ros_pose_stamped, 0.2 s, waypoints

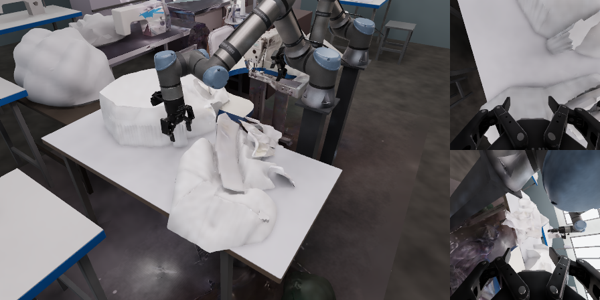R 263 239 175, -13 90 -41, 25 43 87, 88. L 340 884 129, -13 0 -99, -8 -100 1, 88. Camera -351 1600 810, 44 -66 -61, -83 -56 1
right_pose: {position: {x: 0.2633, y: 0.2388, z: 0.1751}, orientation: {x: -0.073, y: -0.836, z: -0.530, w: 0.123}}
right_gripper: {position: 0.0876}
left_pose: {position: {x: 0.3403, y: 0.8838, z: 0.1293}, orientation: {x: 0.997, y: -0.041, z: -0.065, w: 0.004}}
left_gripper: {position: 0.0876}

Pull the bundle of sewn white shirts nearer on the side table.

right_pose: {position: {x: 0.2624, y: 0.2433, z: 0.1691}, orientation: {x: -0.061, y: -0.836, z: -0.532, w: 0.121}}
left_pose: {position: {x: 0.3383, y: 0.8850, z: 0.1103}, orientation: {x: 0.997, y: -0.041, z: -0.061, w: 0.003}}
